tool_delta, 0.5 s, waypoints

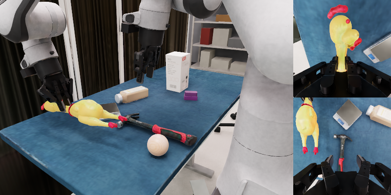R -5 198 659, -14 99 9, 46 -1 89, 59. L -272 293 638, 35 92 -19, 45 1 89, 15. Camera 390, 0 38 92, 100 0 0

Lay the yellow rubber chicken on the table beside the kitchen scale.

R453487561501487507501 L559498528504502513485
